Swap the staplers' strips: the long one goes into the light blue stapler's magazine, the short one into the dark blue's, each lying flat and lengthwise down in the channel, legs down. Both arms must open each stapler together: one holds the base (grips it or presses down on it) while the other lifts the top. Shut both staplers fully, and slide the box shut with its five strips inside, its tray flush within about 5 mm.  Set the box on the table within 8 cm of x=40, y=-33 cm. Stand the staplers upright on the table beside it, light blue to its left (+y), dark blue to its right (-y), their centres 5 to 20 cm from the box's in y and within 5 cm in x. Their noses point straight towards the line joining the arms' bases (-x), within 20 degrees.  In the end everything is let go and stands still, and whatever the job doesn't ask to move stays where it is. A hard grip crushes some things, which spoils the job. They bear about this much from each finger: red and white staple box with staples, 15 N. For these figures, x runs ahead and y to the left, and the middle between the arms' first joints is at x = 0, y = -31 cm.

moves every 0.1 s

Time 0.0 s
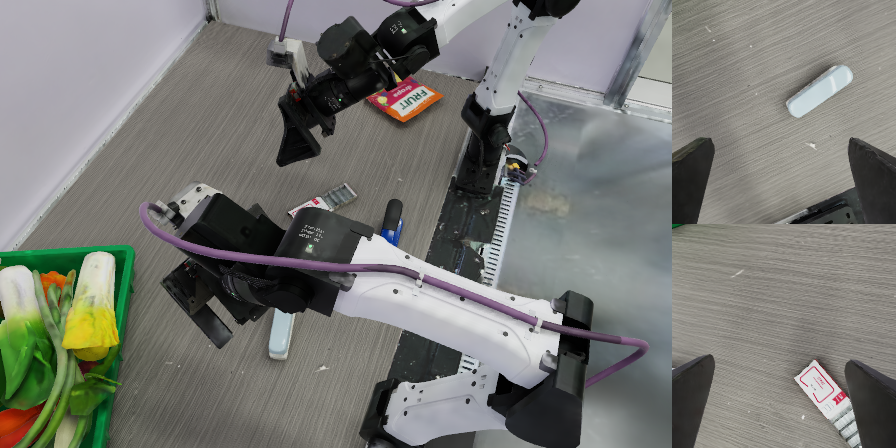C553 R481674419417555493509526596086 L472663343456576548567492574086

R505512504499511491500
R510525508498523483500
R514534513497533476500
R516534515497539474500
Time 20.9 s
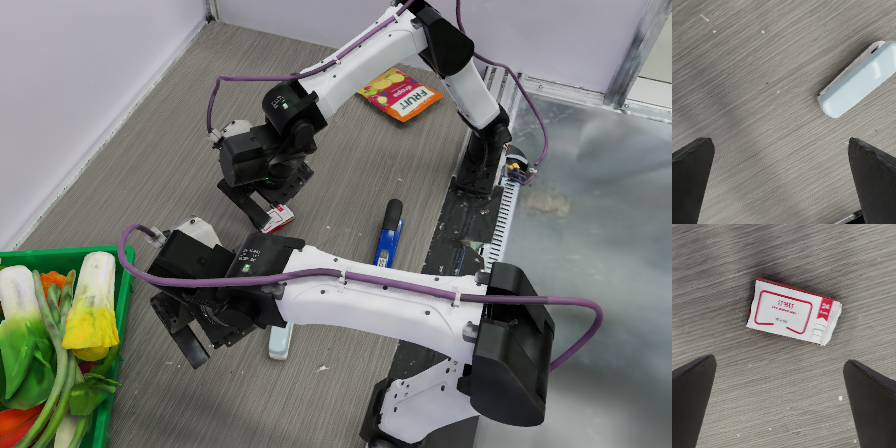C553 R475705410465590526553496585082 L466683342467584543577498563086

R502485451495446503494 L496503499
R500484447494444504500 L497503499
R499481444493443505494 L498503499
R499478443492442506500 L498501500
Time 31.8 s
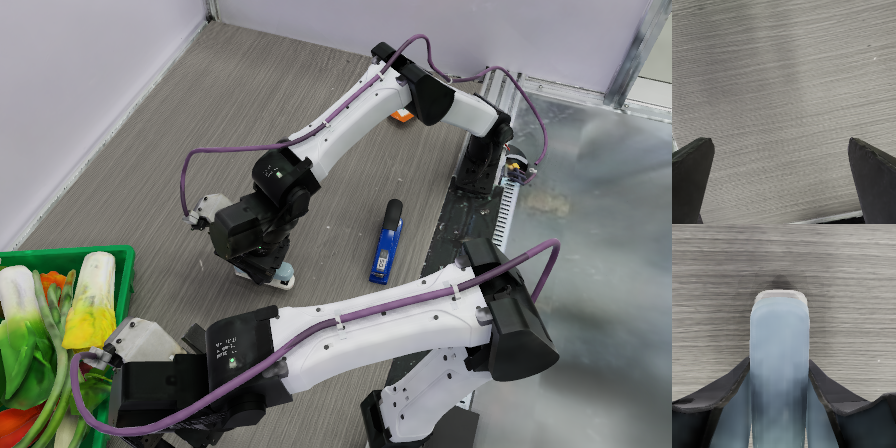C553 R470715384460590515530498595029 L459682311453583529550498587086

R487506510500509505490
R487508510501508504490
R487507510501507504490
R486504509501507505490
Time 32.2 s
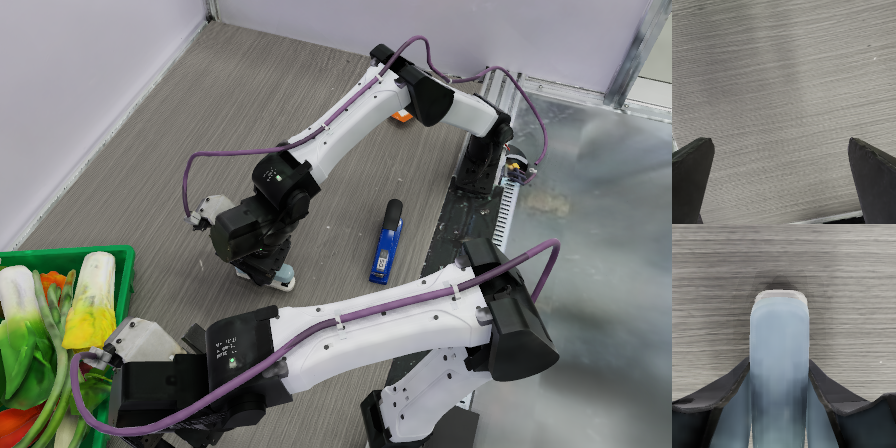C553 R470716384460590516533497595029 L459682311453583529550498587086

R486502509500506505490
R486501509500506505490
R487502509500506505490
R486500509500506505490
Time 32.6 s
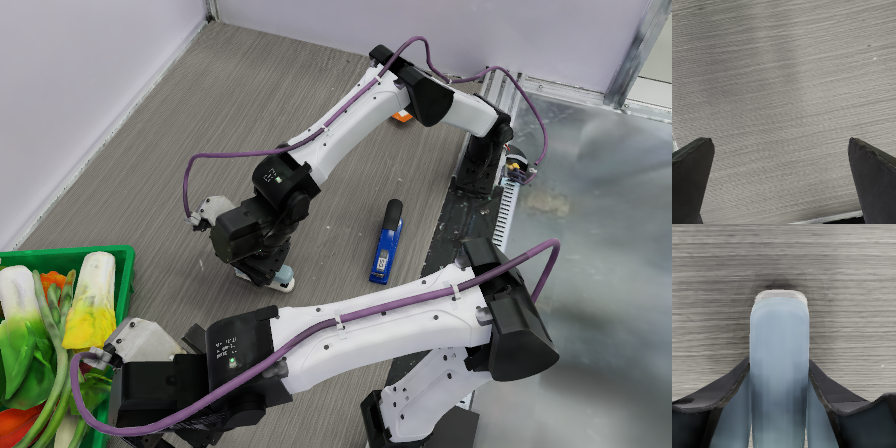C553 R470717384459590516534498594029 L459682311453583529550498587086

R488500508500506504490
R491499507500504503490
R495500504501503502490
hold
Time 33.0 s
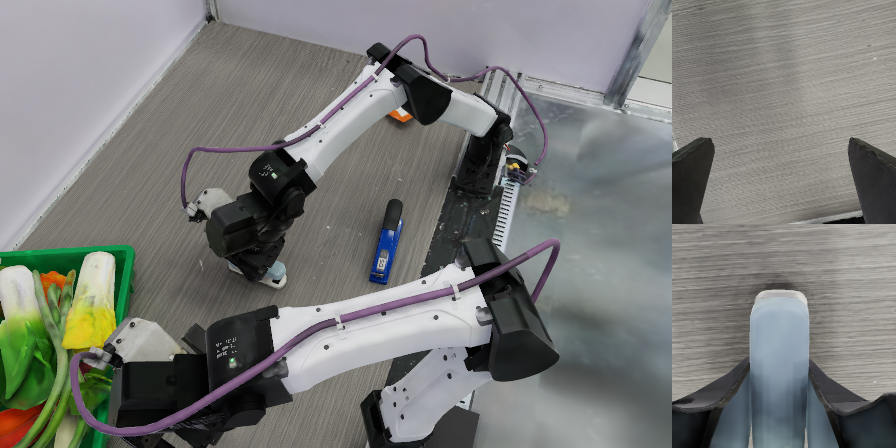C553 R467717387457588519538499592029 L459682311453583529550498587086

R501501498
R501501497
R501500497
R501498498
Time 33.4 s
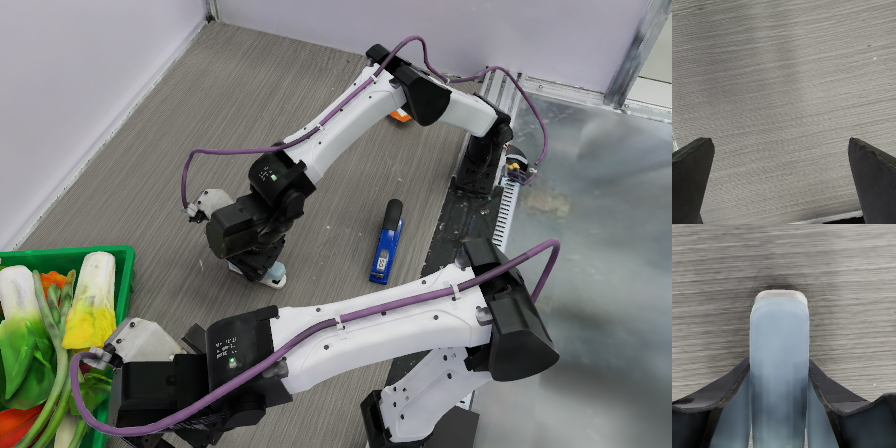C553 R467717387457588520539498592029 L459682311453583529550498587086

R500498498
R500498499
R500498499
hold
hold
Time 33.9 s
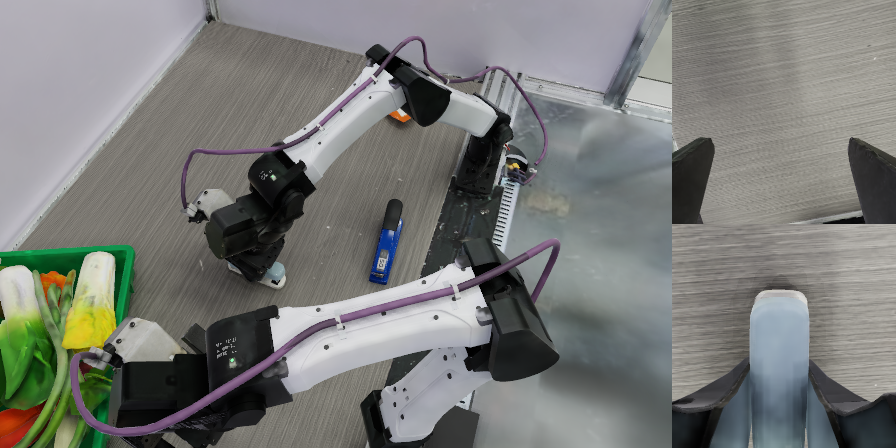C553 R466717387457588520539499592029 L459682311453583529550498587086

hold
hold
hold
hold
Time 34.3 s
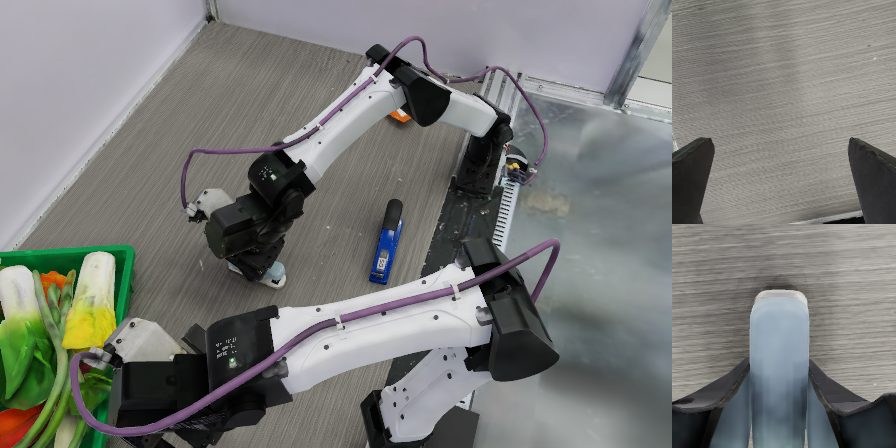C553 R466717387457588520539498592029 L459682311453583529550498587086

hold
hold
R500499499499499500530
R500499499499499500530
R500499499499499500528
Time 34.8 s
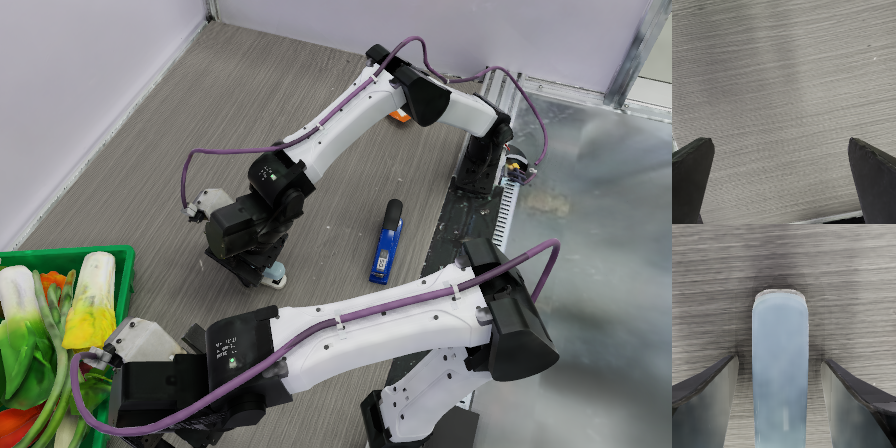C553 R467717387457588520539498592056 L459682311453583529550498587086

hold
hold
hold
hold
R503481498497499502500
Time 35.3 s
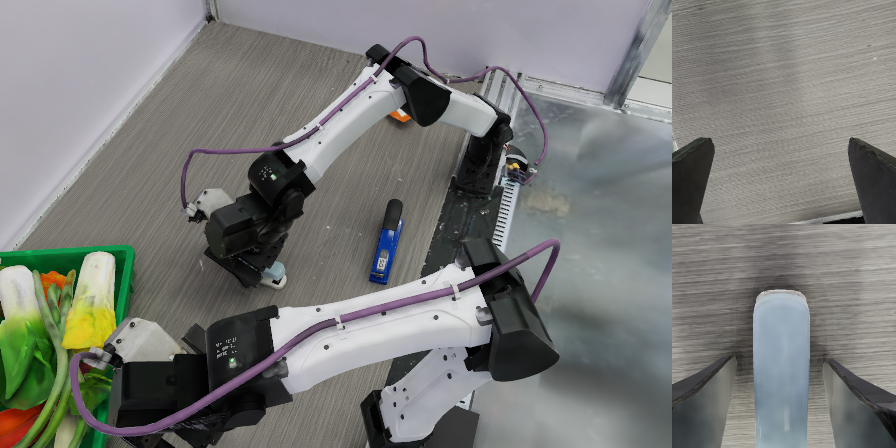C553 R466717387457588520539499592057 L459682311453583529550498587086

R506463497496499505500
R509445496494499507500
R510428494492499510500
R515431494492493510500
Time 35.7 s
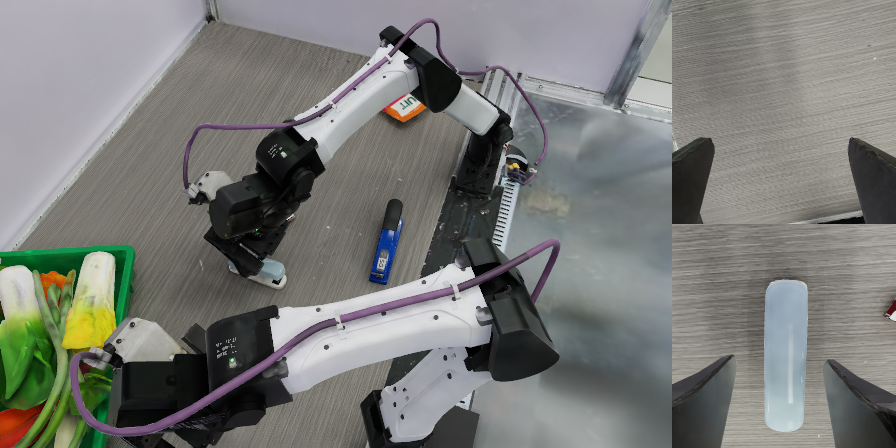C553 R467704386451586514538506592057 L459682311453583529550498587086

R523445498495487507500
R533472502500474502500
R536489501502463500500
R539499500504454499500
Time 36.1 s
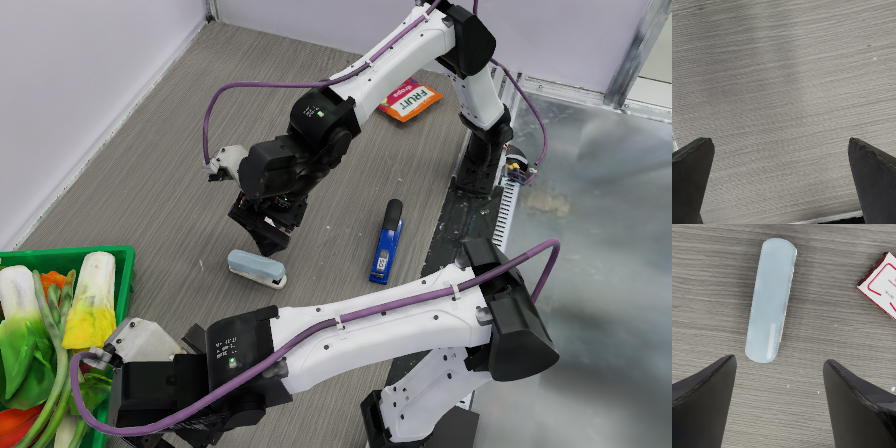C553 R477696389448586504517506598057 L459682311453583529550498587086

R538498497503450500500
R535494494501447501500
R534492493500446502500
R535494494501446502500
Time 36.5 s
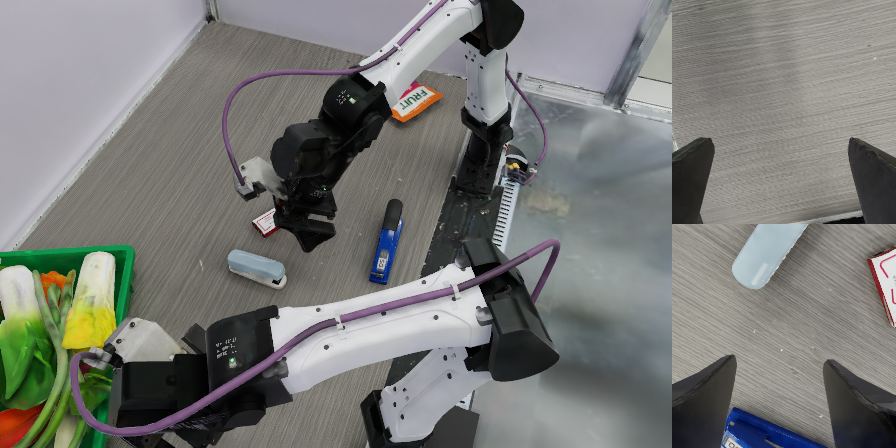C553 R489696391455588484471503596057 L459682311453583529550498587086

R537496495501446501500
R539498497502446501500
R541499498502446500500
R543500500502445500500
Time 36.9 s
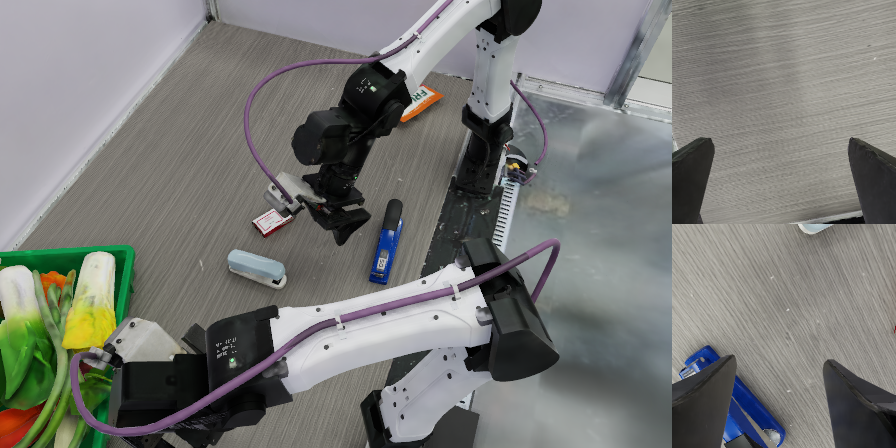C553 R499696392467589468430500571057 L459682311453583529550498587086

R545500501502445499500
R550503505502453498500
R554504506502461497500
R555505507501474497500
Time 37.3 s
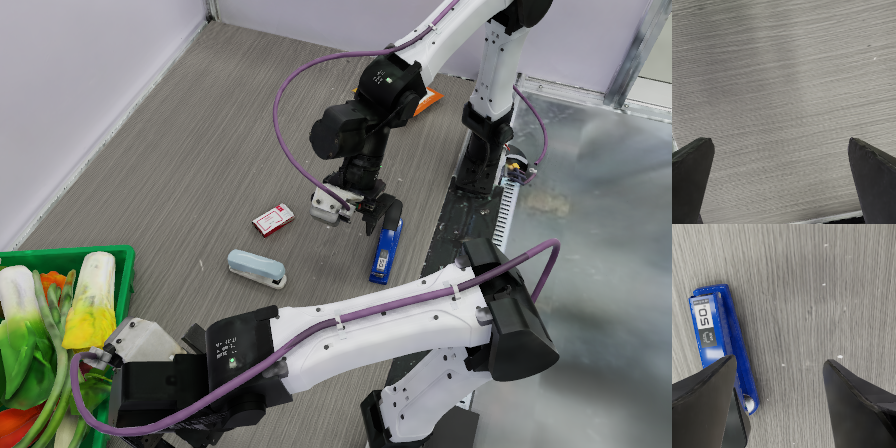C553 R510697394482590461407498538057 L459682311453583529550498587086

R554503505499483497500
R544503504499491497500
R535502504498495496500
R523503501498498496500
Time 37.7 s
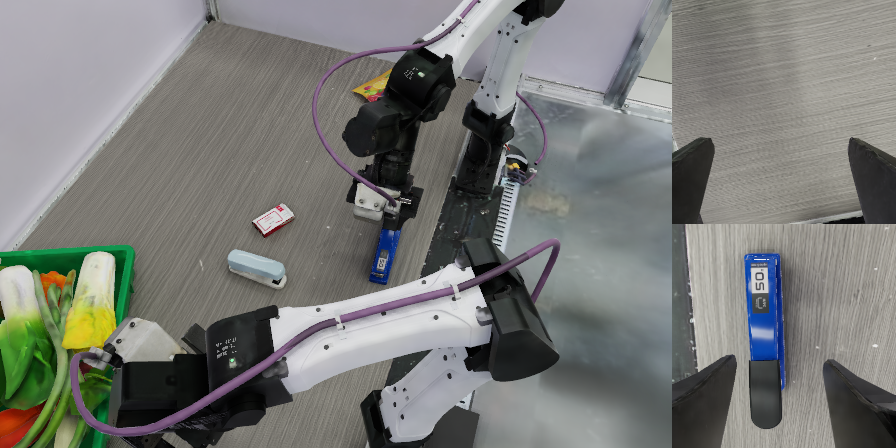C553 R520696396486590459404497527057 L459682311453583529550498587086

R516504501499499496500
R512504500499499496500
R510503499499500496500
R509503499499500496500
R509503499499500496500
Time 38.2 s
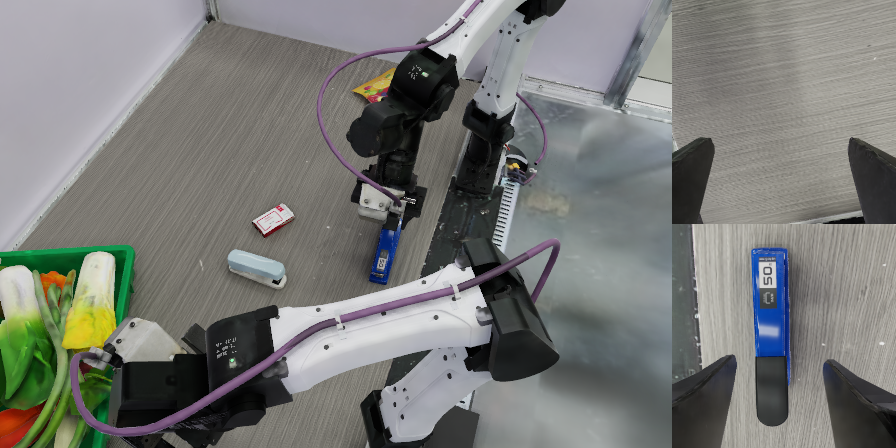C553 R522697396486590459404497527057 L459682311453583529550498587086

R509503499499500496500
R507502499499500497500
R505500499
R503499500
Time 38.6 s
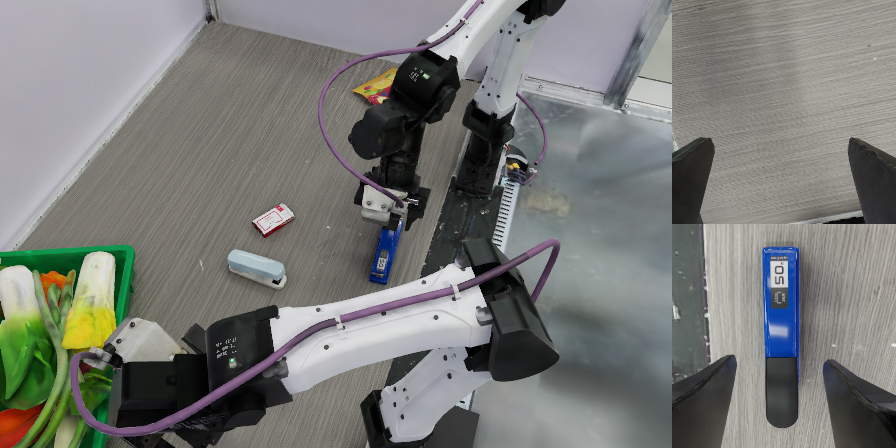C553 R524697396489590458404500527057 L459682311453583529550498587086

hold
hold
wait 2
R499510502504497499500
R499519503508495498500
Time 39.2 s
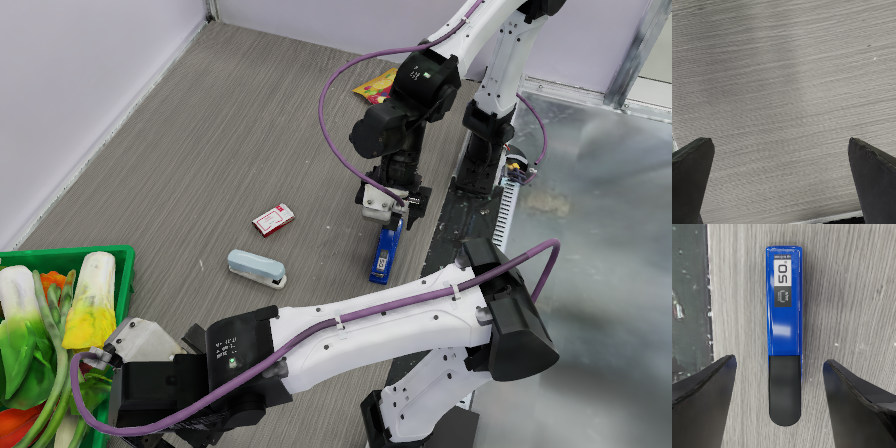C553 R524697396490590459404501527057 L459682311453583529550498587086

R499532503508495498500
R498540503507495498500
R496536503505496500500
R492529500502497503500
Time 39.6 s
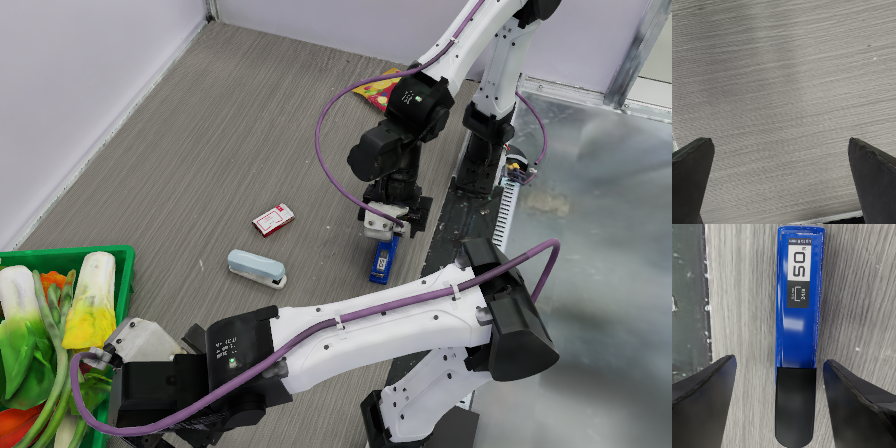C553 R527707398496593464403505524057 L459682311453583529550498587086

R489523496500498504500
R489522496500498505500
R489521496500498504500
R490519497500498504500
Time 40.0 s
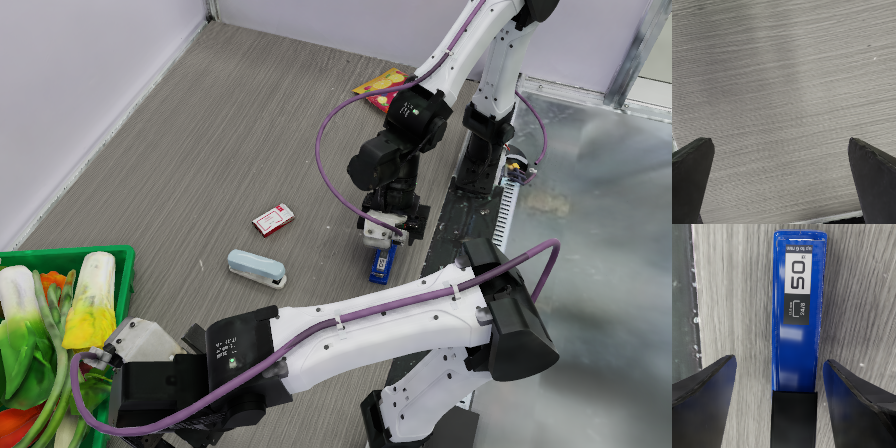C553 R526711397495593464403505524057 L459682311453584529550498587086

R490514497500498504500
R491513498501498504500
R491513498501498503500
R492515499501498503500
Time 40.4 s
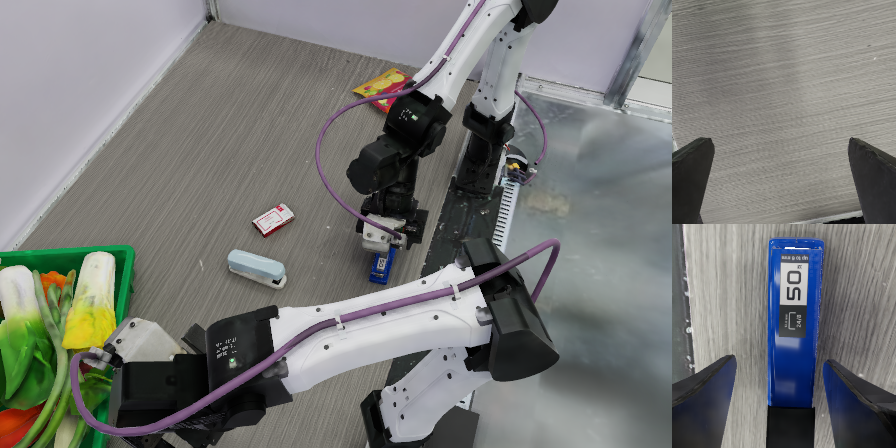C553 R526714397494593463403504524057 L459682311453584529550498587086

R493516500502498502500
R493513500502498502500
R492510500501498503500
R493508500501498503500
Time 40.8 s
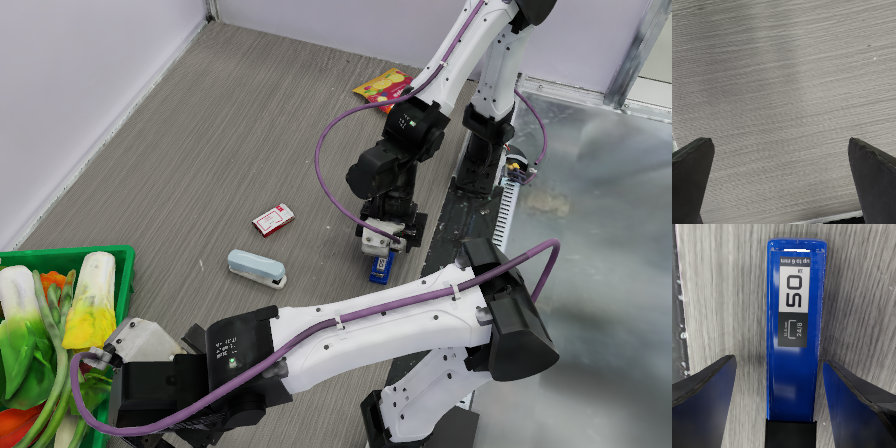C553 R526716397495593463403504524057 L459682311453584529550498587086

R493507500501498503500
R493506500501498503500
R493506500501498503500
R494505501
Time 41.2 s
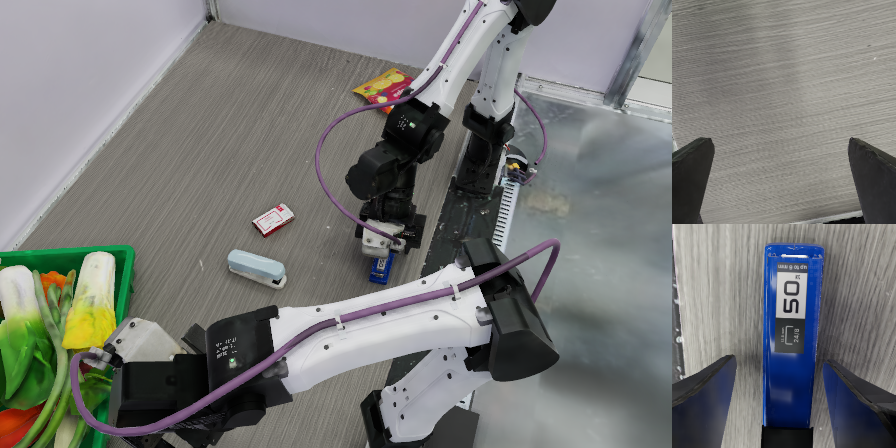C553 R525717396494593463403503523057 L459682311453584529550498587086

R496505502
R497503502
R498501501
hold
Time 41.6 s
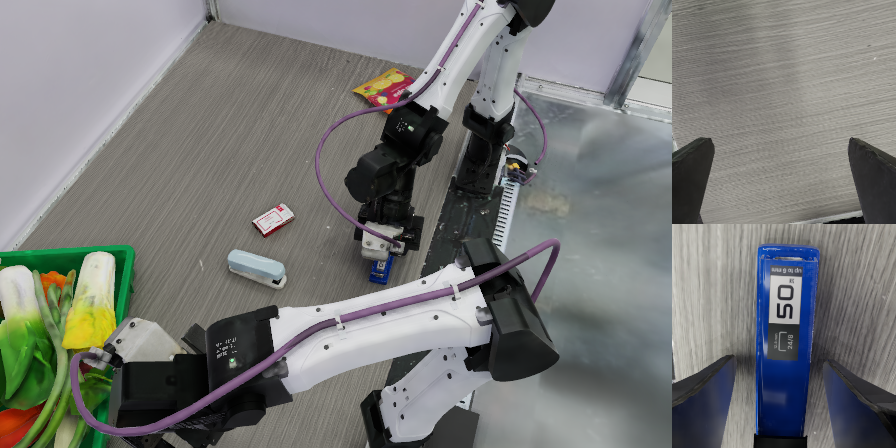C553 R524718396493593463402501522057 L459682311453584529550498587086

hold
R500500500500501499460
R501500500500501499460
R501500500500501499460
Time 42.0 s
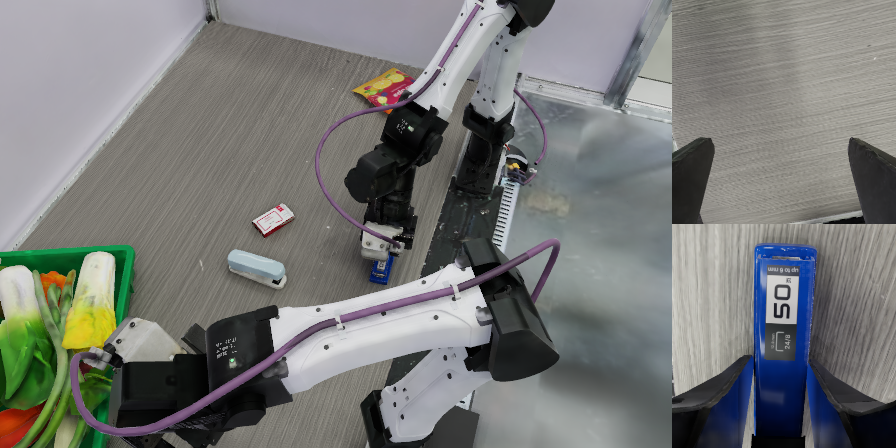C553 R524718396493593464402501522035 L459682311453584529550498587086

R501499500500501499465
R501499500500501499465
R501499500500500499465
R501488500
R501476500
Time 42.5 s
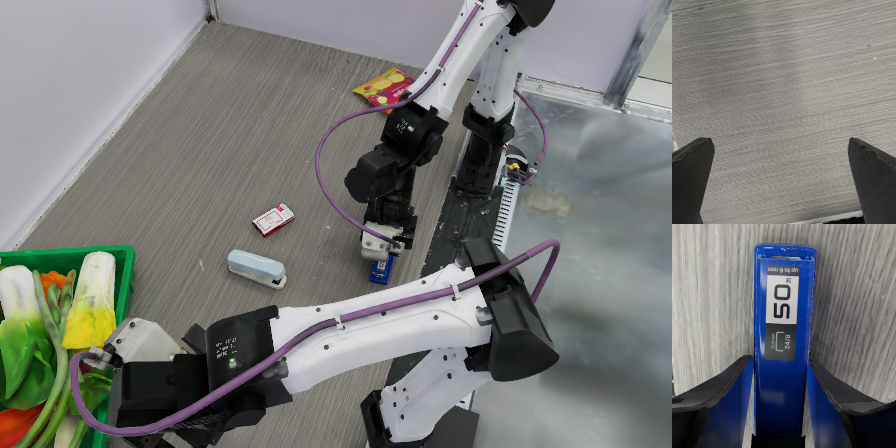C553 R524718397493593464402501522035 L459682311453584529550498587086

R494472507500508499490
R485469513499516501490
R473472520497528503490
R464474527497536505490
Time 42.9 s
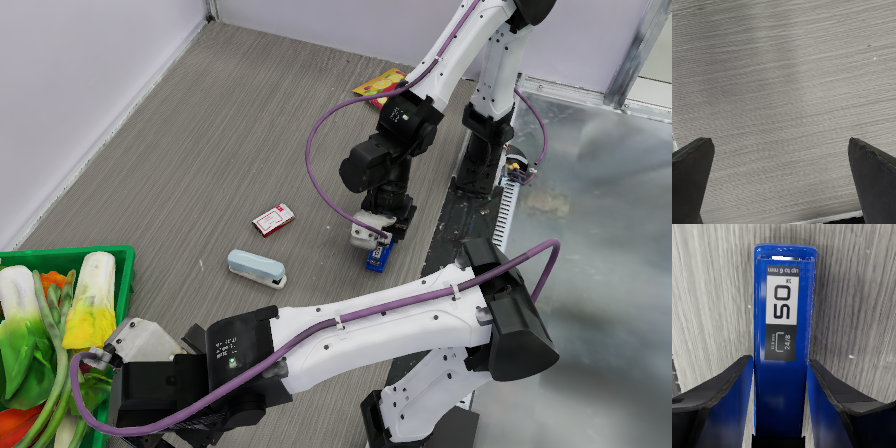C553 R522715403492595468407504535035 L459682311453584529550498587086

R460478529497541505490
R460481531497542505490
R460482530497543506490
R458481530497543507490
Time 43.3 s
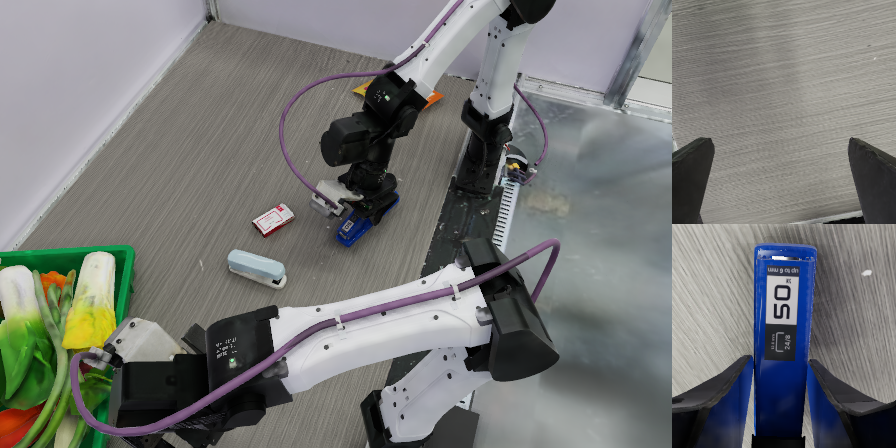C553 R514714414481595476428503569035 L459682311453584529550498587086

R456481529497543508490
R454480529497544508490
R451480529498544509490
R450482530499544508490
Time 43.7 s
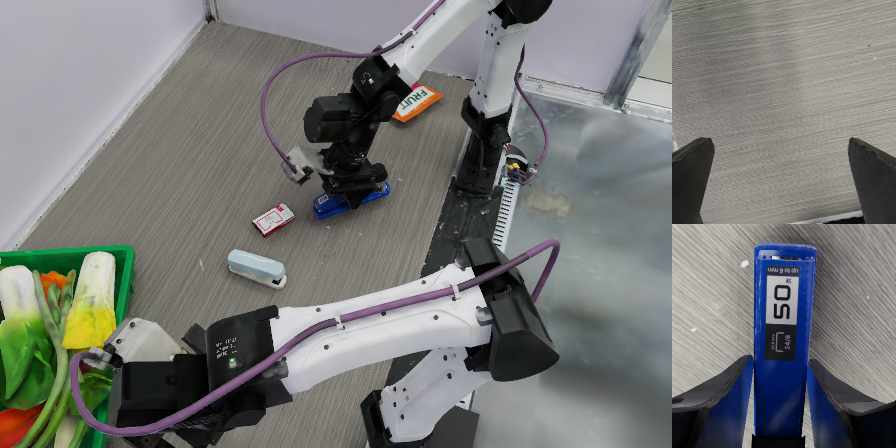C553 R506713424472595486461501592035 L459682311453584529550498587086

R453486533499544507490
R454487535500545507490
R457487537500545506490
R457486537501545506490
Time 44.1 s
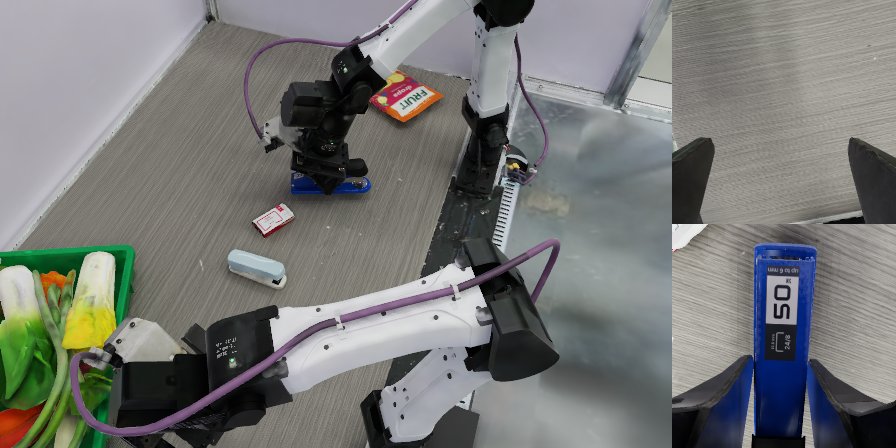C553 R496713434468595500500500600035 L459682311453584529550498587086

R463490531501538506490
R470495526502532506490
R480501517502521505490
R485505510501513505490
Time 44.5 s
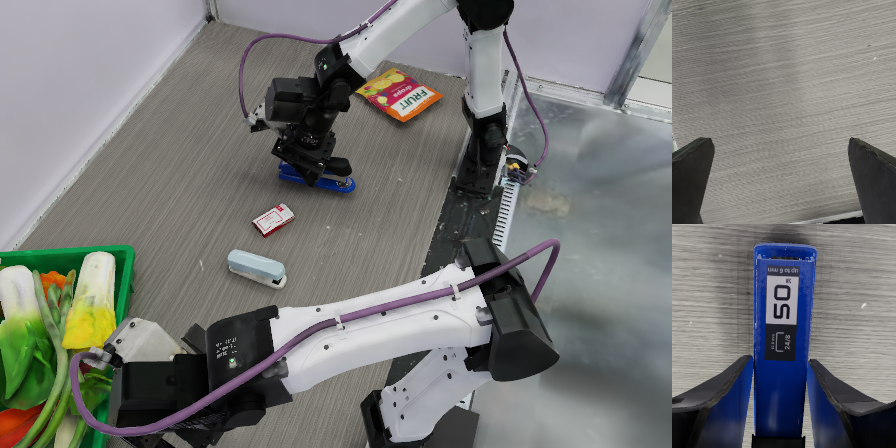C553 R491715440470595510527499596035 L459682311453584529550498587086

R486503506501508506490
R485502505501505507490
R487501506501504507490
R490503507502504506490
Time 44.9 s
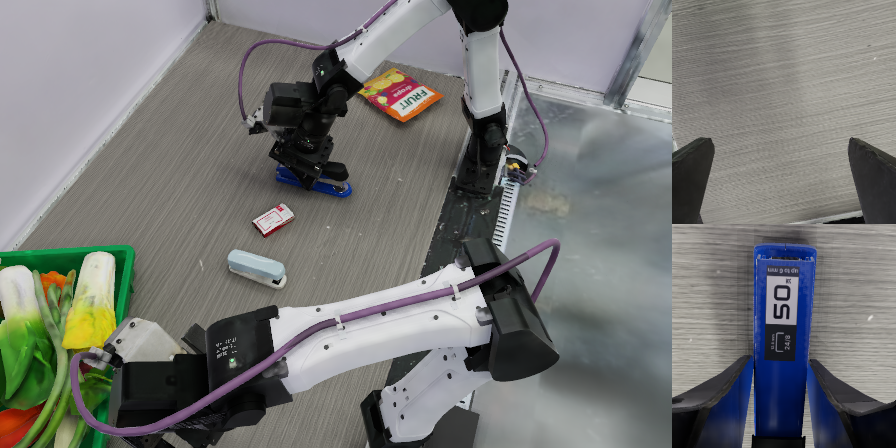C553 R489718440469594510529500596035 L459682311453584529550498587086

R491501507502504505490
R492500507502504504490
R494499506502504503490
R494498506502504503490
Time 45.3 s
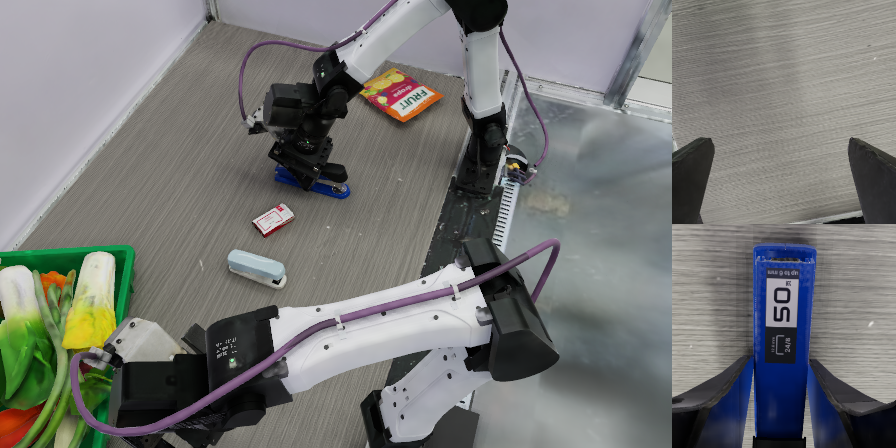C553 R489718440467594510530500595035 L459682311453584529550498587086

R494498506502503503490
R494498506502503503490
R494498506502503503490
R495498505502503503490
R496498504501502502490
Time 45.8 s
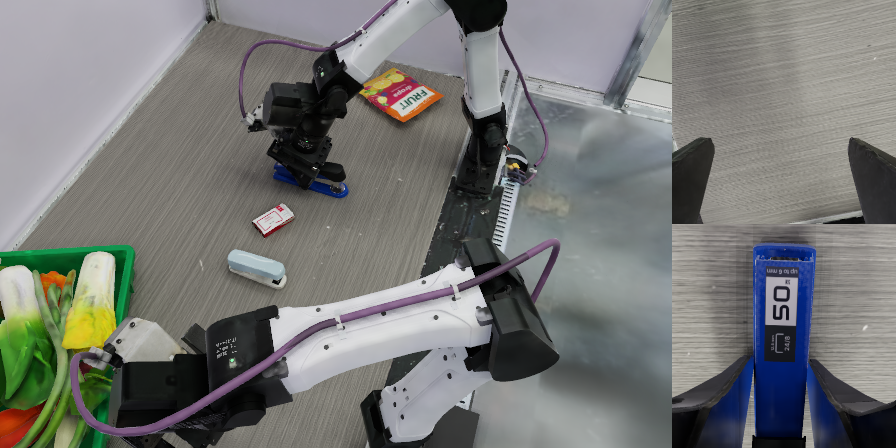C553 R488718441466593512532500595035 L459682311453584529550498587086

R497499502
hold
hold
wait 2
R500499499500499500514 L512503524502500504500
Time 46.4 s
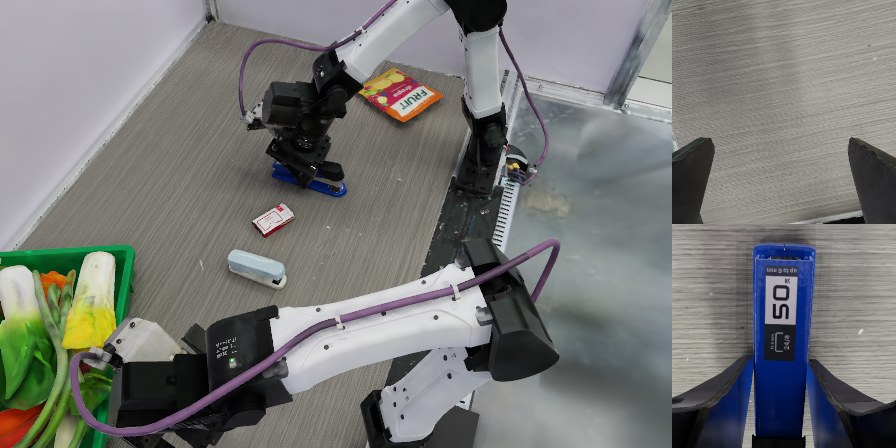C553 R487718441466593513533499594035 L459683311453583529550498587086

R500499499500499500511 L524505548504500507500
R505495498498499495511 L535505569505500511493
R511491496496499489500 L535497574506497514493
R516487494494499484500 L528495570508492515491
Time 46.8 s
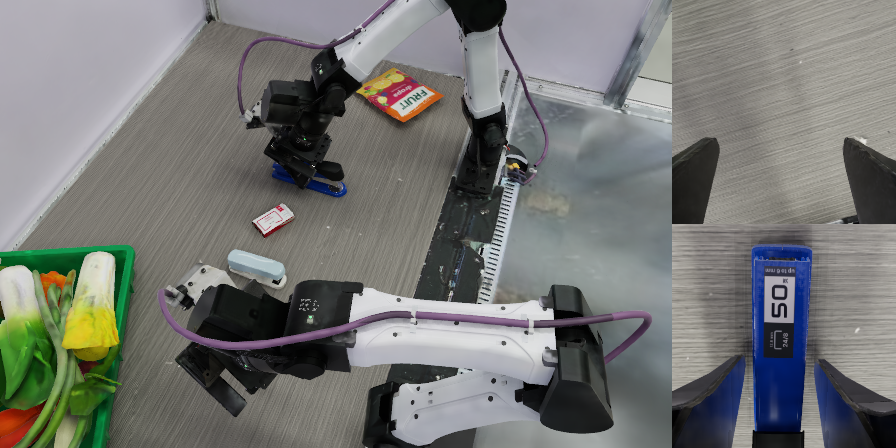C553 R487716442467594513534499594046 L473686333451579537559499580079

R520486492492499481500 L525499567509488514500
R527488490491499478500 L522501566510485513493
R532490490491499476500 L519499565510482514500
R529493491492499480500 L515495566512480516494
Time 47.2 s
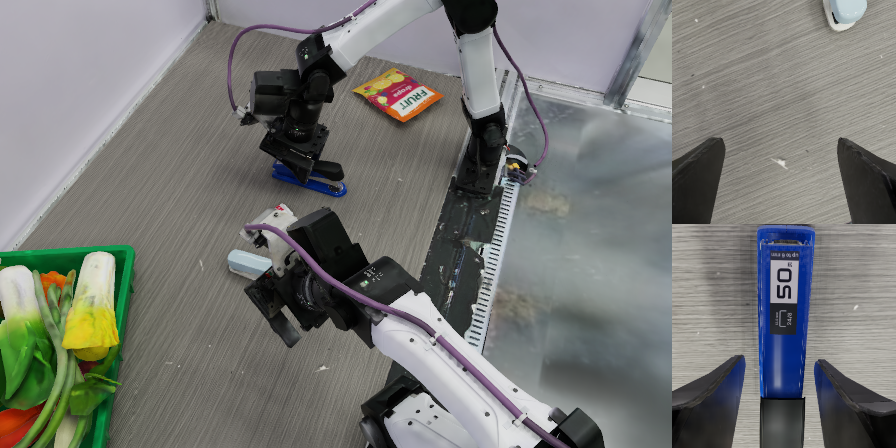C553 R489712441479597508533499594046 L488690356447573544565502576071

R524496492494499485500 L513493567514478518500
R520498493495499489500 L513495570515479518494
R515498494496499492500 L514492572517480518500
R511498494496499493500 L515484576520483518493
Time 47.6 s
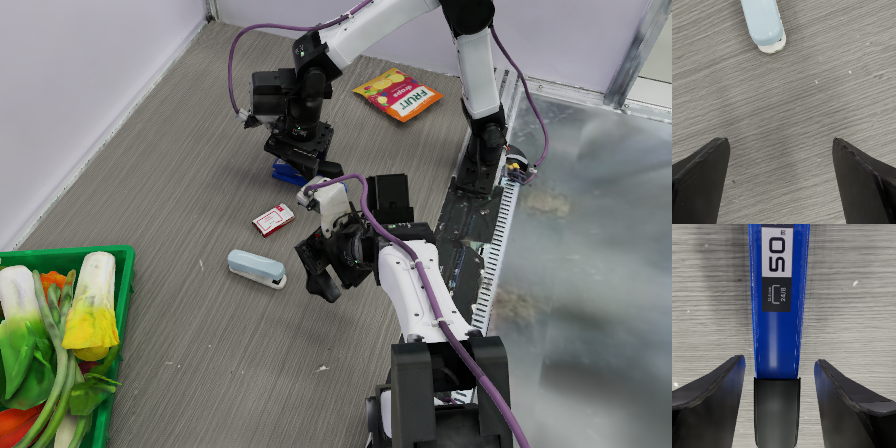C553 R492712440486599507533498594046 L498697376437566540561511579065

R509498494496499494500 L517475584524485519500
R507498495497499495500 L520474588525487518494
R506499497498500497500 L523478586523489518500
R504499499 L521487582520490516495
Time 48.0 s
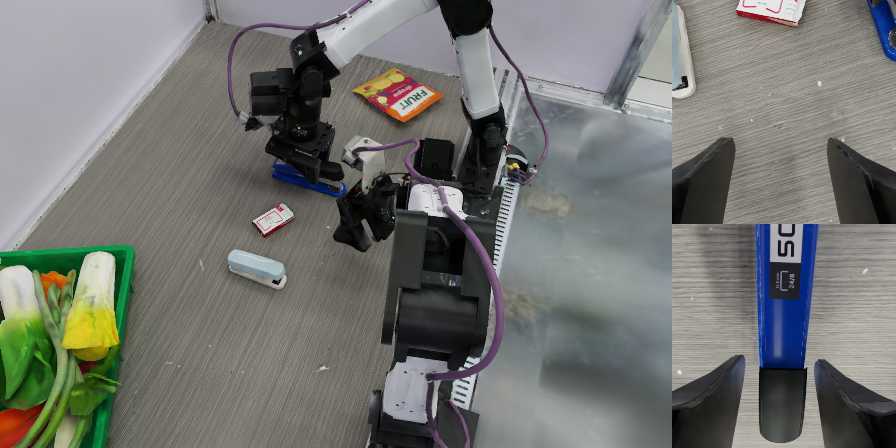C553 R493711439490599504533500594046 L508698401427552544556509582058

L518494579518491514500
L508508571515492510500
L500519564512493508500
L495519550510494506500
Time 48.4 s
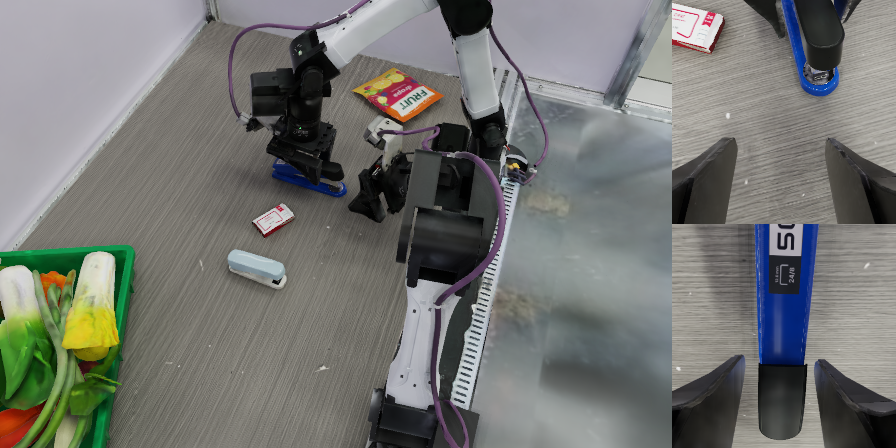C553 R494711439491600503533500594046 L513707422423543546554506584056

L494515543509495505500
L493504533508495505500
L492497528507495505500
L492491518506495505500
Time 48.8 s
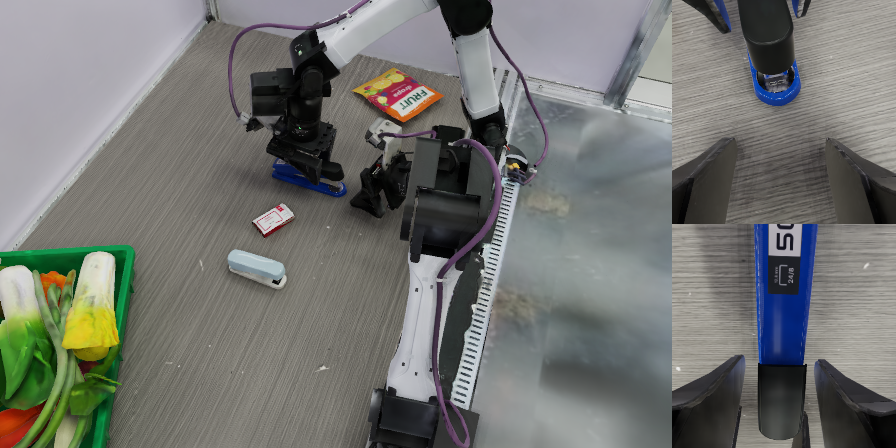C553 R494711439491600503533500594046 L514714430422542547553504584056

L491488511505496505500
L491487505504496505500
L490487504503496505500
L490488503502495505500
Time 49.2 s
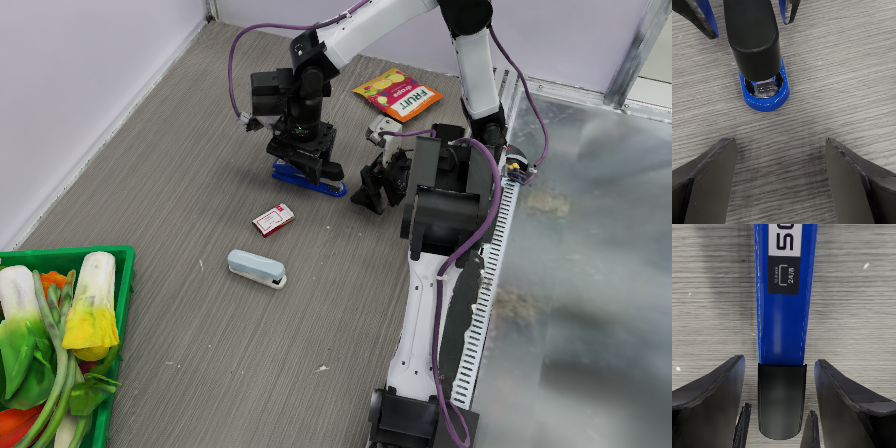C553 R494711439491600503533500594046 L514714433422541548553502585056

L491488502502495505500
L492489502502496504500
L494493501501497503500
L497498499
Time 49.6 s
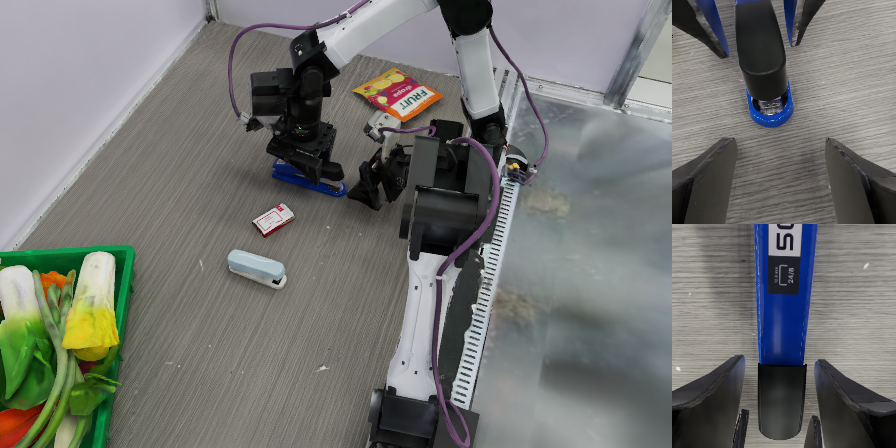C553 R494711439491600503533500594046 L512711433419537546550502586056

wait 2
L501502499
L501502499
L501502499
L501502499
L501502499
L501502499
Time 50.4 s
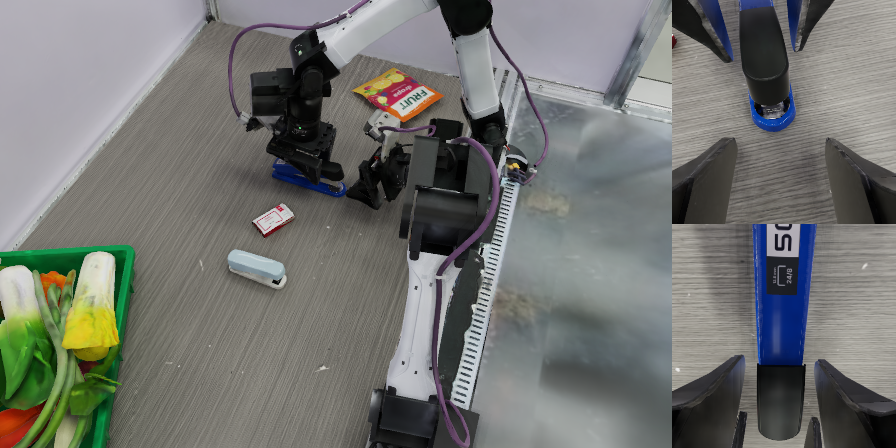C553 R494711439491600504533500594046 L511711433419536546550502587056

hold
hold
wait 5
R501501500500499500494 L493507503501495501500
R502502499500499500494 L487512505501490502500
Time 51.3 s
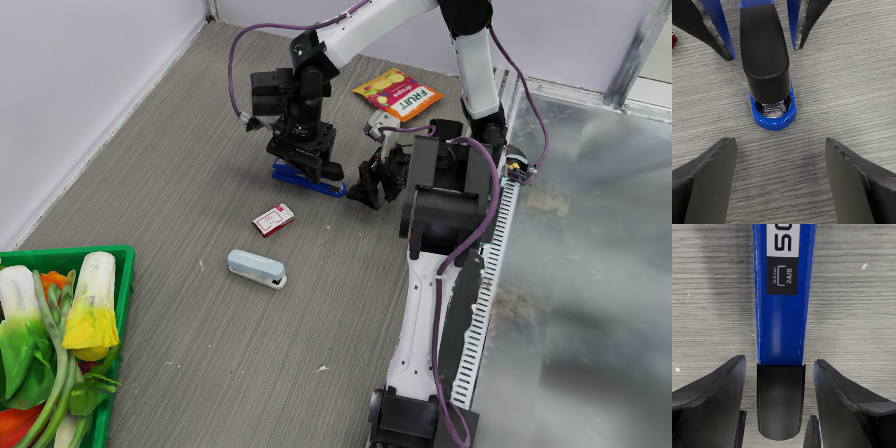C553 R494711439491600504533500594045 L511711433419536545550503587056

R502503499500499500495 L485512505502489503500
R502503499 L481509502502487504495
R502503499 L481504499503488504495
R502503499 L482500501504489504500
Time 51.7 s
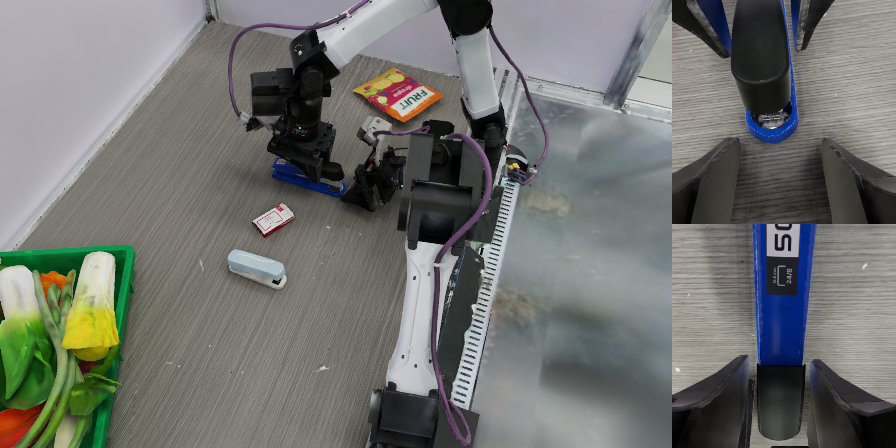C553 R494711439491600504533500594040 L507717436414536537541504591051

R502503499 L484499501504490504500
R502502499 L485499499502493504500
L486498500502494503500
L487499499501496503500
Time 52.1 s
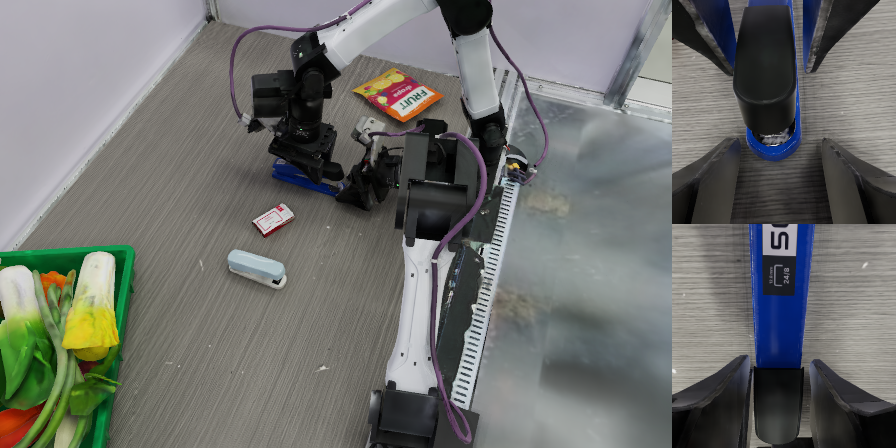C553 R495712439491600504533500594040 L504718436412534534537503593051

L486500500501496503500
L488500500501497503500
L491500500501498502500
L493500500
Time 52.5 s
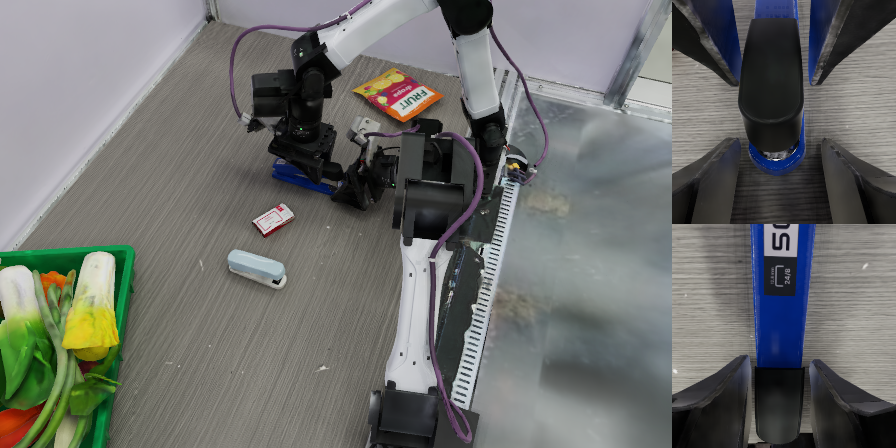C553 R494712439491599504533500594040 L502718437411533532535502594051

L495500499
L496500499
L496500500
L496500499
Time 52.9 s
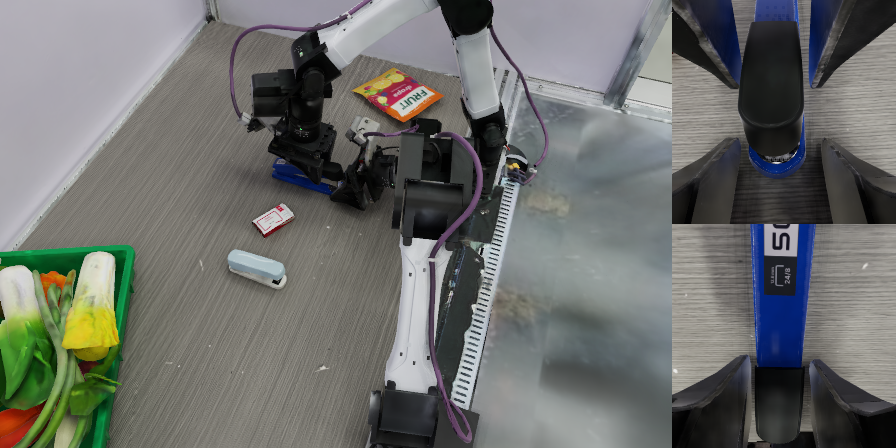C553 R494712439491599504533500594040 L502718437411533532535502594051

L497500499
L498500498
L499500498
hold
